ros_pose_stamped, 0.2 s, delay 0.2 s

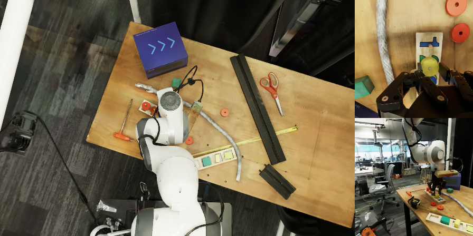R 561 24 37, 0 0 -100, -91 42 0, 35. Camera 332 -14 1374, 17 1 -99, 6 -100 0
pose: {position: {x: 0.5611, y: 0.0239, z: 0.0374}, orientation: {x: -0.540, y: 0.842, z: -0.001, w: 0.001}}
gripper: {position: 0.0355}

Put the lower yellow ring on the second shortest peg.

pose: {position: {x: 0.5613, y: 0.0240, z: 0.0373}, orientation: {x: -0.540, y: 0.841, z: -0.001, w: 0.002}}
gripper: {position: 0.0550}
